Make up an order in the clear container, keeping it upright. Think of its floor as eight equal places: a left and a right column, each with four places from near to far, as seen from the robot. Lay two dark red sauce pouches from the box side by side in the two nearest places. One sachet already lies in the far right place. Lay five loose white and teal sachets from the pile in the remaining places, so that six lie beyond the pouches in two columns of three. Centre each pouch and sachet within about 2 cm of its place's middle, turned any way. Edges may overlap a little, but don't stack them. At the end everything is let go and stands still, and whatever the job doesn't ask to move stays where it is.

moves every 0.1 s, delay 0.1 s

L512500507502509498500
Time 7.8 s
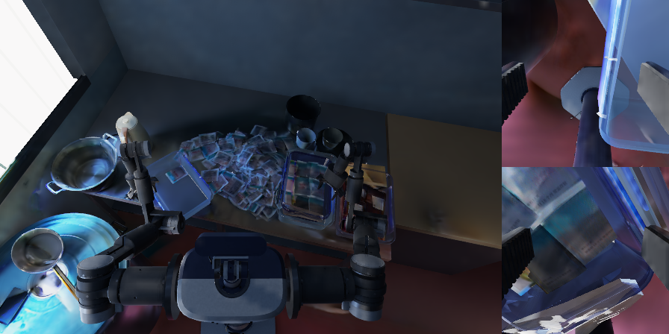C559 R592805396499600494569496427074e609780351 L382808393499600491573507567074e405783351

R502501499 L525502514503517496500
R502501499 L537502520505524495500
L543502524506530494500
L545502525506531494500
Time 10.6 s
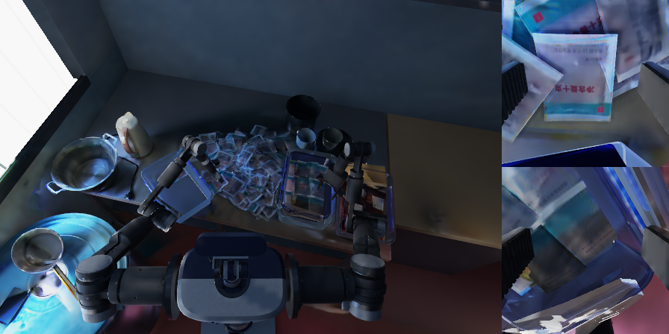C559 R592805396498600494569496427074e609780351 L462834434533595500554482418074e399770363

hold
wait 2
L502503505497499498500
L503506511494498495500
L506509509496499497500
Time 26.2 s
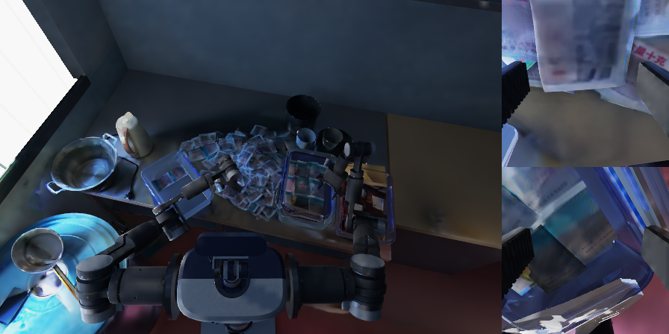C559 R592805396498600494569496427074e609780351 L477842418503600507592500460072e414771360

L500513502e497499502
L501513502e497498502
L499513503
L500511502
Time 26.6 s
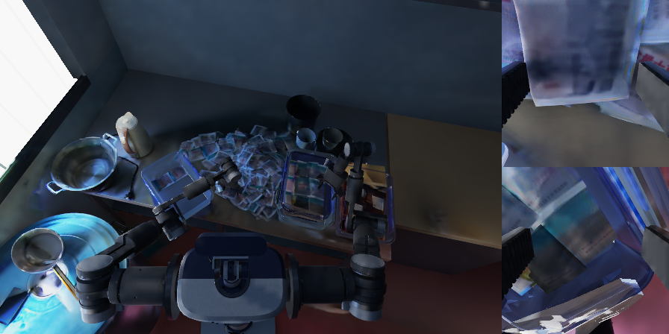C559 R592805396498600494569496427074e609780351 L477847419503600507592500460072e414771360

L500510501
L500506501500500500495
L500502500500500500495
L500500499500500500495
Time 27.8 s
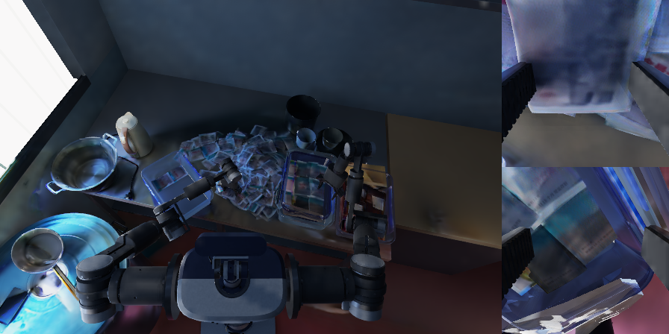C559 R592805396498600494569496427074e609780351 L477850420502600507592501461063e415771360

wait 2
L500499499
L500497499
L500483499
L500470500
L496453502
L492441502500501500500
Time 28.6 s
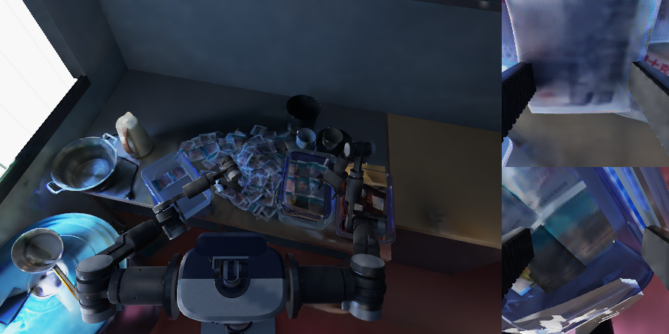C559 R592805396498600494569496427074e609780351 L477842418502600506592501460063e414769362

L478442503500504500500
L466446503500506500500
L449463504499507501500
L441476504498508502500e454492510
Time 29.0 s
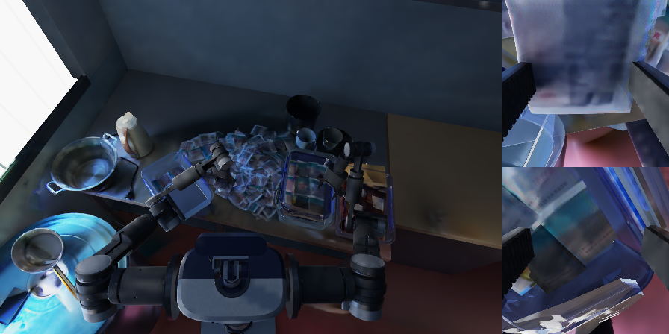C559 R592805396498600494569496427074e609780351 L466820418502600505589500454063e406763366

L434489503498508503500e449496506
L431495504499509503500
L431499502498508502500
L431500502497508502500
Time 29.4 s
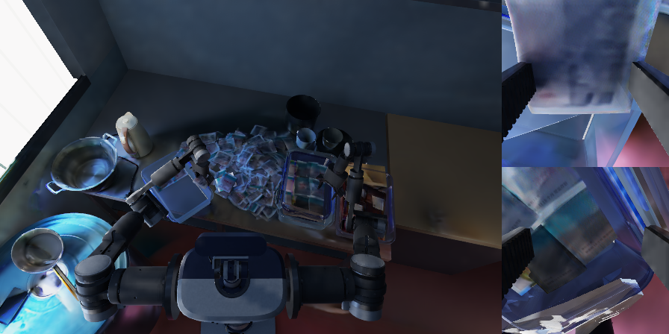C559 R592805396498600494569496427074e609780351 L441815419499600501581501441063e387762368

L431501501497509503500
L432500501498508503500e459502490
L432503501498508502500e461503488
L434508500497508502500
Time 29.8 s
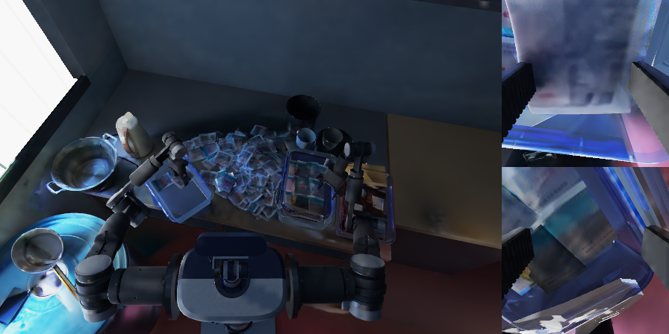C559 R592805396498600494569496427074e609780351 L414815419496600498571501430063e369762365

L438521499497507503500
L443531499498507502500
L464547498498503502500
L483557497
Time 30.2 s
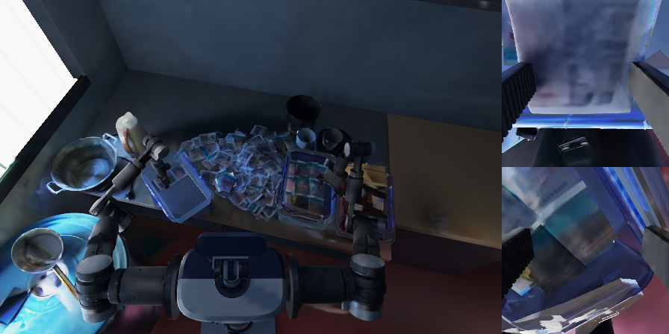C559 R592805396498600494569496427074e609780351 L391825419493600495563501422063e355764359

L495552496
L498543496e506522488
L499534497e507518491
L502528497
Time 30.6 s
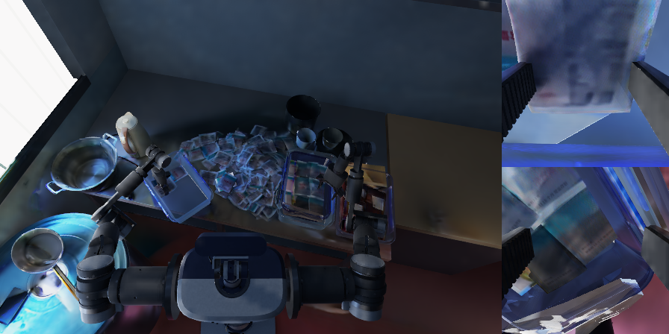C559 R592805396498600494569496427074e609780351 L388845419492600494563501422063e355771355

L501518498
L500512498
L500506499500501500514
L500503499500501500512
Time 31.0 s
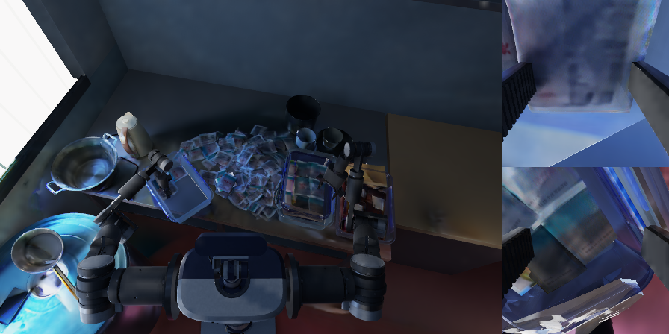C559 R592805396498600494569496427074e609780351 L388852419492600494563500423064e357774353

L500501500500500500510
hold
hold
hold
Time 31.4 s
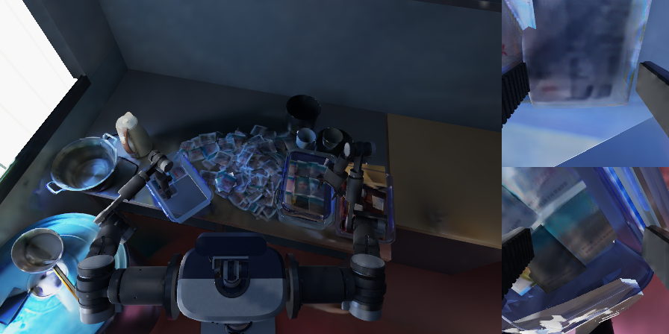C559 R592805396498600494569496427074e609780351 L388852418492600494563500422073e357774353

hold
L500484501
L501468501
L505451504
L509441505501499499500
L524442508503497497500
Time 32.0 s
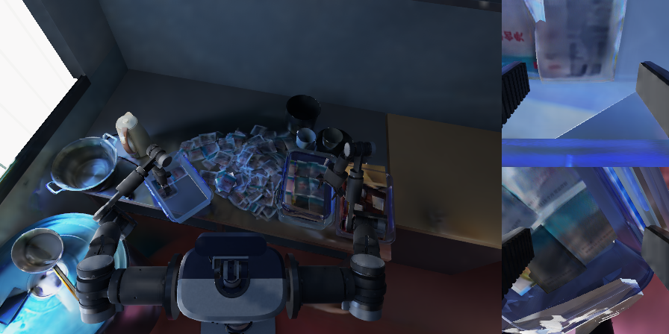C559 R592805396498600494569496427074e609780351 L389838418492599493563500422073e357770356

L537448509504496496500
L552466509504494495500e534499514
L561480510504493494500e541506510
L568492507504493492500
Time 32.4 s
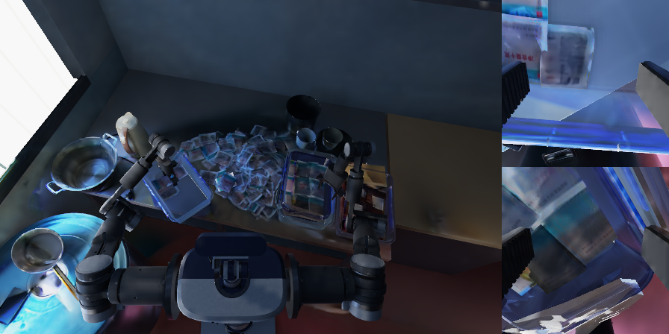C559 R592805396498600494569496427074e609780351 L405820422498600498570500428073e365766362

L568498507504492492500
L567499507504492493500
L567500506504492493500
L567501506504492493500
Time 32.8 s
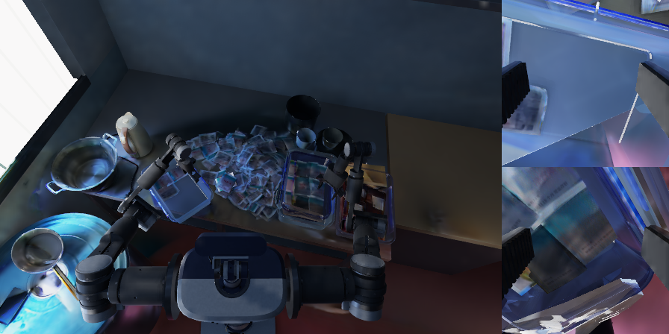C559 R592805396498600494569496427074e609780351 L432819425508600505579496438073e381769364

L566503506504492494500
L564509507503493494500
L561515507503494494500
L543524507502496497500
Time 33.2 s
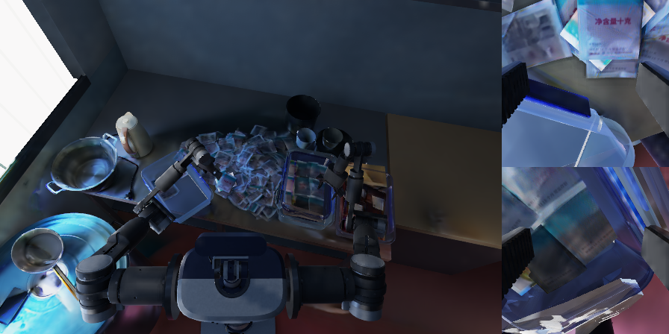C559 R592805396498600494569496427074e609780351 L458821430516598513585492448073e395771363

L528530506500499498500
L513525504e502498501
L506517502e495496504
L500514503
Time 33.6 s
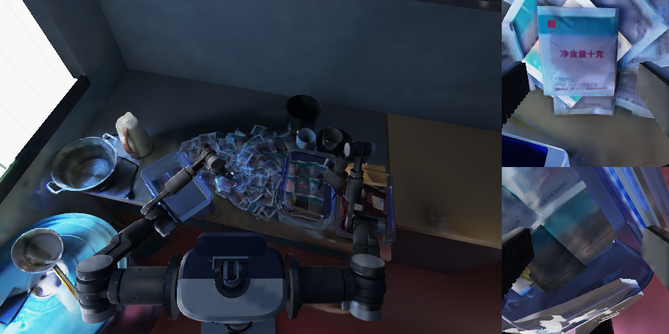C559 R592805396498600494569496427074e609780351 L469831432519597514586490450073e402772362

L501513504
L503514503
L503514503e497495504
L502508501e496495504
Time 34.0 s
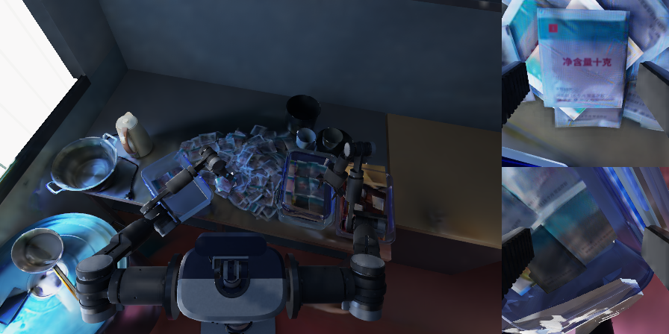C559 R592805396498600494569496427074e609780351 L470837433519597514586490450073e401771363

L497502502
hold
hold
L498504498500499500500
L497509496500498500500
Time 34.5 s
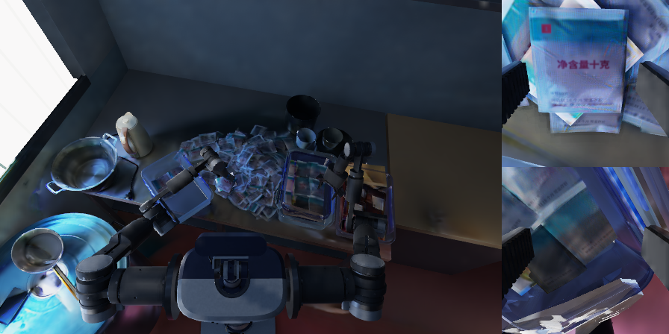C559 R592805396498600494569496427074e609780351 L471838434519597514586490450073e401770363

L500514498
L502517501
L503518503e501497502
L504517503e502496502
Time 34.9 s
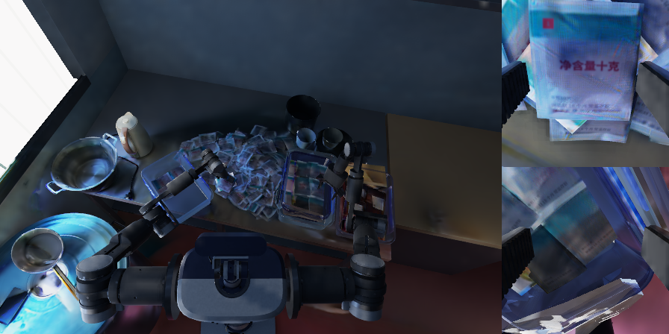C559 R592805396498600494569496427074e609780351 L471844434519597514587490452073e400772362

L502513503
L502510502
L501505501500500500495
L500502500500500500495
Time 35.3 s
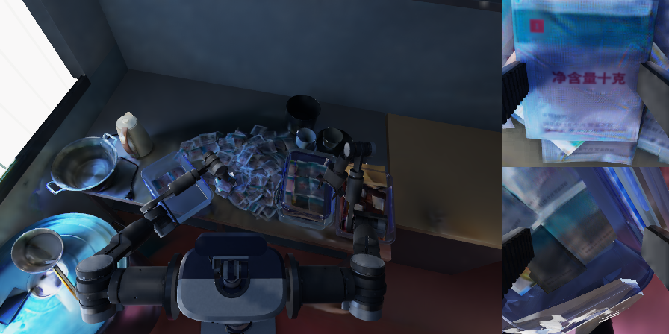C559 R592805396498600494569496427074e609780351 L471849435519597514587490452072e402771363

L500500500500500500495
L500500500500500500492
L500500500500500500492
L500500500500500500492
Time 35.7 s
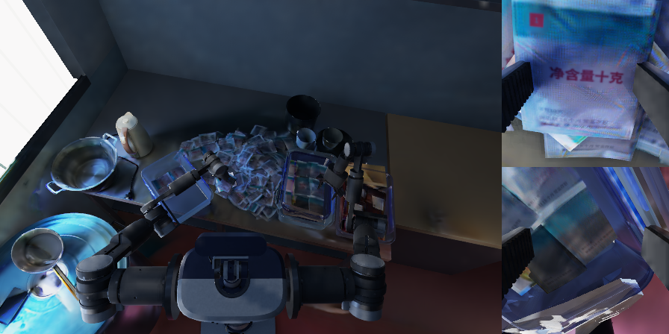C559 R592805396498600494569496427074e609780351 L471849435519597514587490452067e402771363

L500500500500500500492
L500500500500500500495
L500500500500500500495
L500500500500500500506
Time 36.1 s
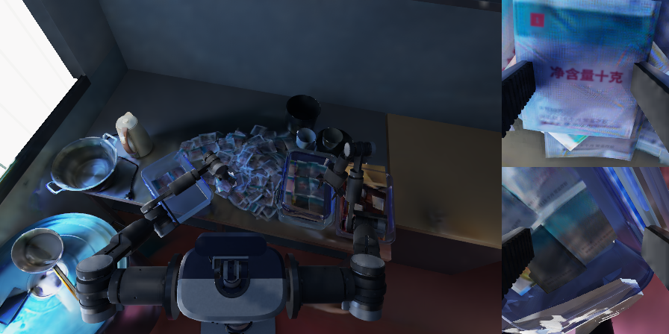C559 R592805396498600494569496427074e609780351 L471849435519597514587490452065e402771363

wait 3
L500498500
L499497499
L499483499
L500470500
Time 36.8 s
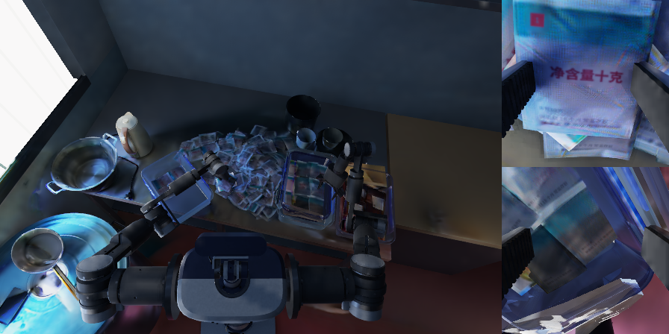C559 R592805396498600494569496427074e609780351 L472848435519597514587490451065e401771363

L497452502
L492439502500501500500
L478439505501504502500
L466443506501507502500
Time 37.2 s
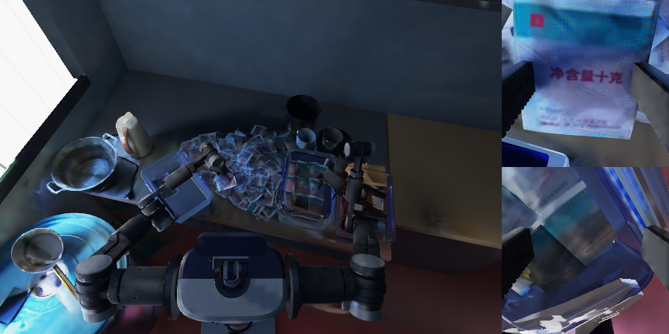C559 R592805396498600494569496427074e609780351 L469828434518598513586491450065e398765367

L451458505500509503500
L441470506500510504500
L434485505500510505500
L432493505500510505500
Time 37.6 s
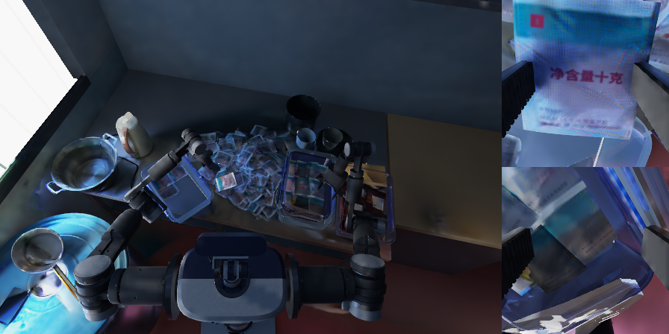C559 R592805396498600494569496427074e609780351 L449813434515598510578495437065e386758370

L431504504499511505500
L431509504499511505500
L438525503499509505500
L446538502499507504500e475516486
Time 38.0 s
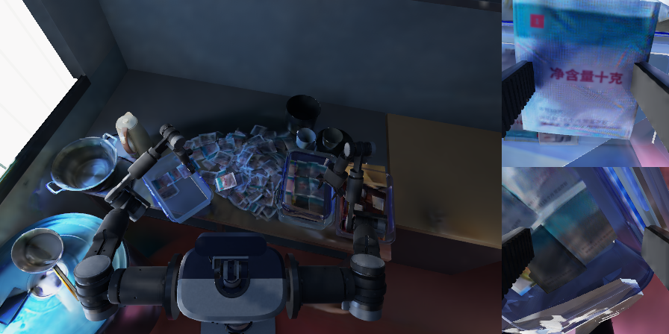C559 R592805396498600494569496427074e609780351 L422815436509599507566499424065e370757368

L468553499499504502500e490526484
L488562498
L497557496
L498547496
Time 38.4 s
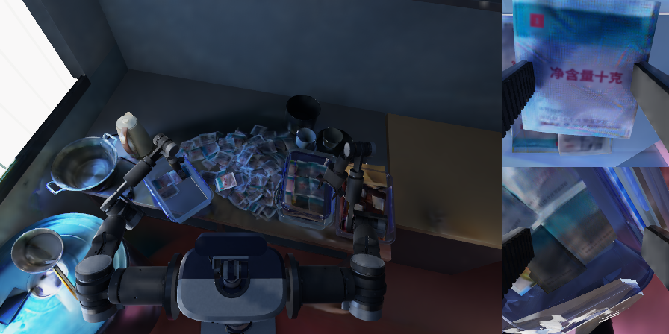C559 R592805396498600494569496427074e609780351 L410835437507600506562501421065e365765363

L500536497
L500529497
L500520498
L500513499
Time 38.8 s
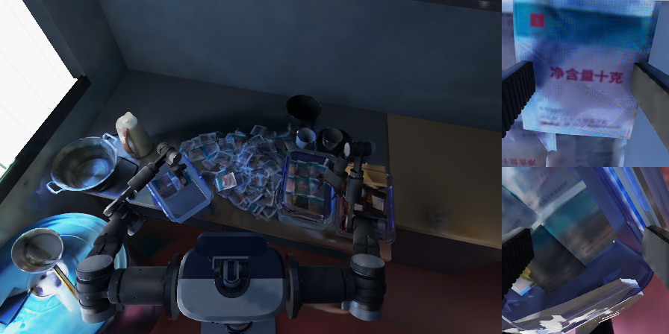C559 R592805396498600494569496427074e609780351 L410849436507600506562500421065e366770360

L500507499500500501514
L501503499500500501510
L501501500500500500508
hold
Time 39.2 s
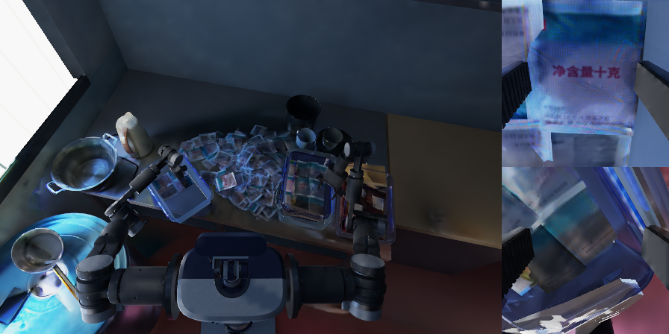C559 R592805396498600494569496427074e609780351 L410852436506600506561501421071e367771360

hold
hold
L499484499
L499467499
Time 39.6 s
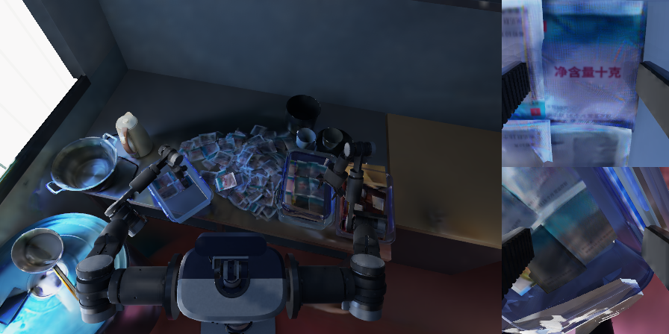C559 R592805396498600494569496427074e609780351 L410851436506600505561500421072e367770360

L502448501
L506437501501502499500
L524441501502506499500
L539449500503509498500e521486513
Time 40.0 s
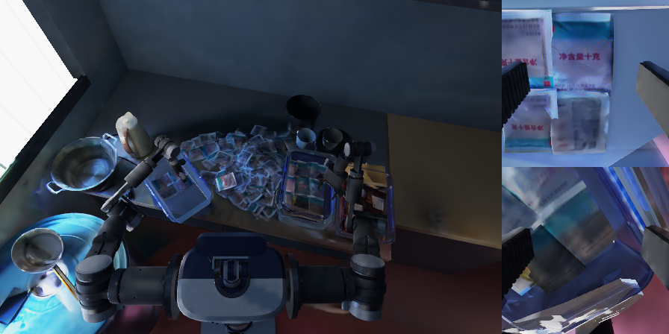C559 R592805396498600494569496427074e609780351 L412831435507600505560500420072e366764363

L556468498503513497500e532495511
L566484497503515497500
L569494495503515498500
L569499495503515498500
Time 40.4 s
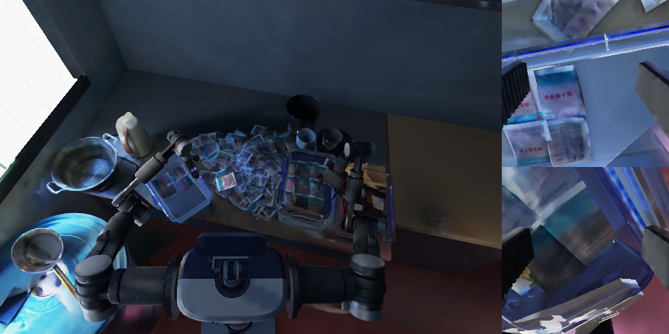C559 R592805396498600494569496427074e609780351 L434820433511599507544502410072e378761368

L566510496503514498500
L563518498502512498500
L545527499501508498500
L529532500500504499500
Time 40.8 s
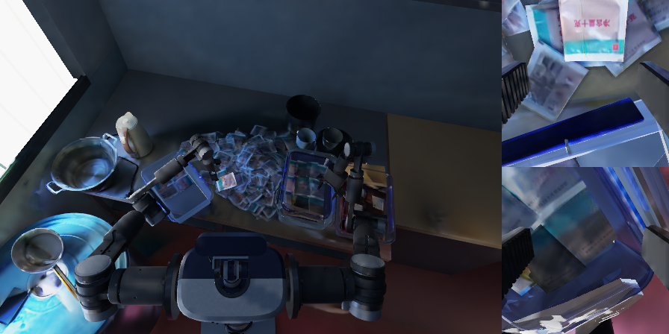C559 R592805396498600494569496427074e609780351 L460825433515598509527505404072e392761369

L513527500
L507518500
L504514501
L504514500
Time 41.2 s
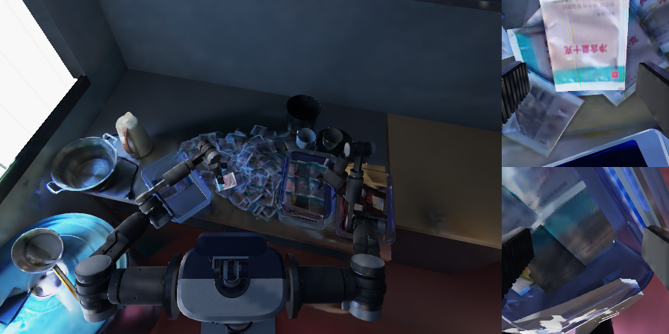C559 R592805396498600494569496427074e609780351 L466834434516598509525505403072e398763368

L504514501
L504514501
L503508500
L501503499
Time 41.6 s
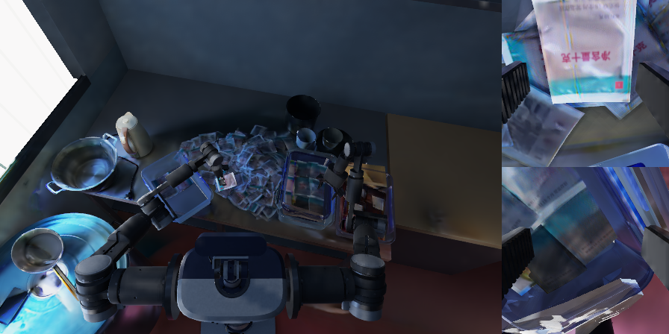C559 R592805396498600494569496427074e609780351 L467840435516598509525504403072e400764367

hold
hold
L502503500
L504506499499498500500
L505512499
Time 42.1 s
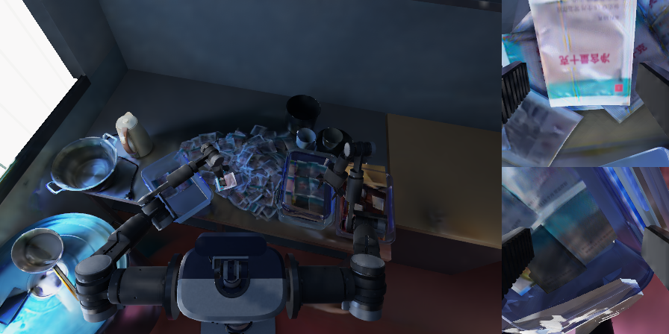C559 R592805396498600494569496427074e609780351 L468841434515598508525504403072e401764367

L505516501
L505518501
L505517501
L504514500
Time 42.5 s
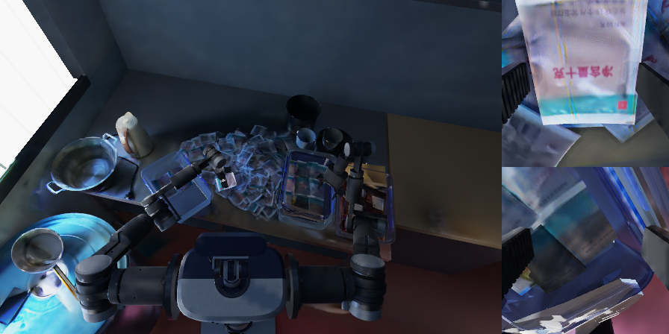C559 R592805396498600494569496427074e609780351 L470847435516598508527504404072e404764366

L503511500
L502505500500500500495
L501501500500500500495
L500500500500500500495
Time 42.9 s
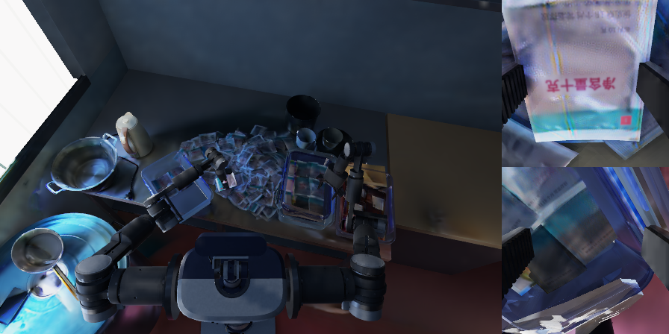C559 R592805396498600494569496427074e609780351 L471851435515598508527504404070e406765366

L500500500500500500492
L500500500500500500492
L500500500500500500492
L500500500500500500492
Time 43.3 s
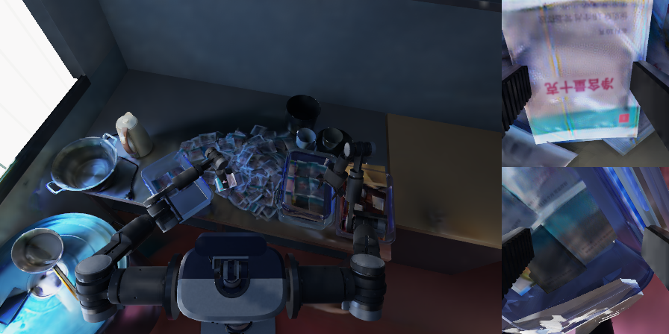C559 R592805396498600494569496427074e609780351 L471851435515598508527504404065e406765366

L500500500500500500492
L500500500500500500495
L500500500500500500506
hold
